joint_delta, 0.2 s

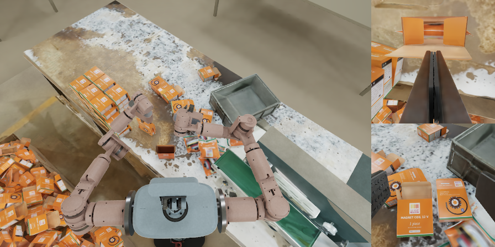R joints 0 103 9 -71 31 105 90, 593 -104 283, 77 -26 -58, -31 -95 0, 81. L joints -152 -100 136 -68 -31 115 -16, 568 209 196, 14 7 -99, -56 -82 -14, 0. Camera -104 -18 1376, 48 -3 -88, -3 -100 2

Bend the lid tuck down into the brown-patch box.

R496497501495495501499501 L505499505512505483503500
